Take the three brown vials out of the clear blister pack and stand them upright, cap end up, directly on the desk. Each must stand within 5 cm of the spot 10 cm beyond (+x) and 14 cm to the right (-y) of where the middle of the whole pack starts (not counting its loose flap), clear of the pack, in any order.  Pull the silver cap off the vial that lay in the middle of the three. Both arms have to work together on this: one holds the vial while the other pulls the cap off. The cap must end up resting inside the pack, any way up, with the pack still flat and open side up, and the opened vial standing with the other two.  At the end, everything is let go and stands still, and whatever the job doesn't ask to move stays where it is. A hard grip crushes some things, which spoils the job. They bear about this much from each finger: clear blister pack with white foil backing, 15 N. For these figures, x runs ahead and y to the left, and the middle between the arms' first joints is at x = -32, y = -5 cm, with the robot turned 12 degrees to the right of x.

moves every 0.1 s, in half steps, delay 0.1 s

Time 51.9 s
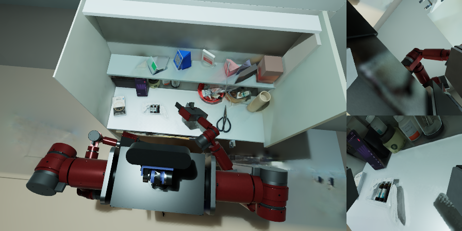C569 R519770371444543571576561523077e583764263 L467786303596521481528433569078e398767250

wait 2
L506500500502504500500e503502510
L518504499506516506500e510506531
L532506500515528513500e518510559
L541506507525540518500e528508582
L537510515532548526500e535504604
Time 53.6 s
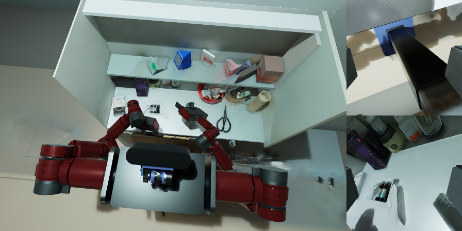C569 R519770371444543571576561523077e583764263 L473784330522596480592473473078e419755304

hold
hold
hold
L502506524504492504500e501496508
L504514584519476509500e502484522
L498516646533462514500e503474538
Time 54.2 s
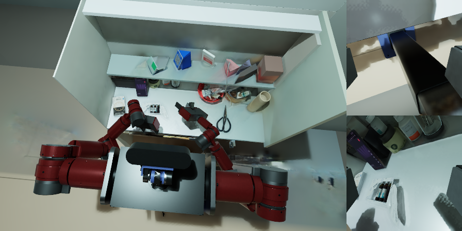C569 R519770371444543571576561523077e583764263 L473786339520597489595478479078e419753306

L486510675541458515500e503466544
L477498664541464513500e503468538
L479492606527478510500e502478524
L491494539510492505500e501490510
L498498506
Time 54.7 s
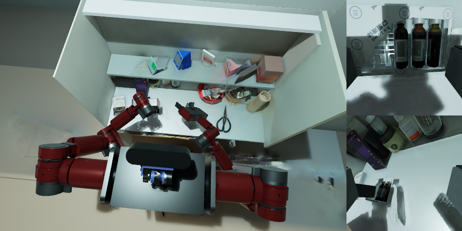C569 R519770371444543571576561523077e583764263 L469786372509597521600490501078e419747314

hold
hold
hold
R496500500496498500460 L500506500500500500460
R492500503494498500460 L500510500500500498460
R490498505496498500469 L498512500500500500461
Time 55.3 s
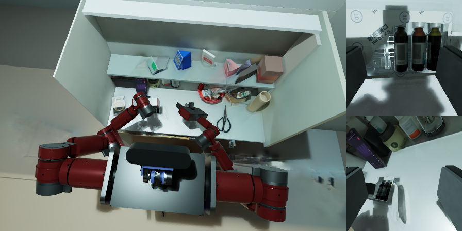C569 R518770371444544570576561522042e583764264 L470787372510597521599490501042e419747314

R490498505496496500487 L498512500500500500479
R490498505496496500495 L498512498500500500493
R490498505496498500500 L498512498
R490498505494498500500 L500512500
R490498505494496502500 L500512500
